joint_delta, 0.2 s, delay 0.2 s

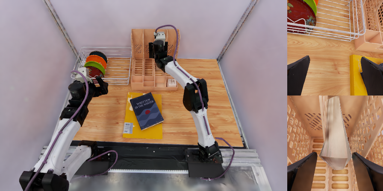R joints 27 138 126 -7 25 7, 630 -59 199, 95 2 -30, 3 -100 3, 62. L joints -4 50 39 -6 0 -14, 324 274 237, 95 -7 -30, 0 -97 23, 84. Camera -108 14 855, 51 2 -86, 1 -100 -1

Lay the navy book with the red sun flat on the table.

R484487485488485509494
